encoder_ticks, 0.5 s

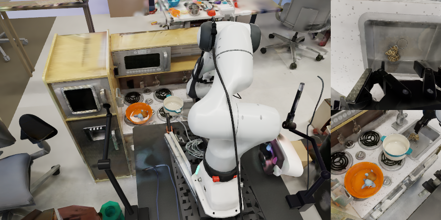R joints -11 62 0 -108 -9 181 -9, 588 -100 115, 17 -2 -98, -12 99 -4, 70. Camera -404 236 1169, 67 -7 -74, -10 -99 0
1921,2750,2046,817,1941,4107,1942,70

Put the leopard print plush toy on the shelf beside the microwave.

1904,2797,2059,872,1933,4114,1926,71
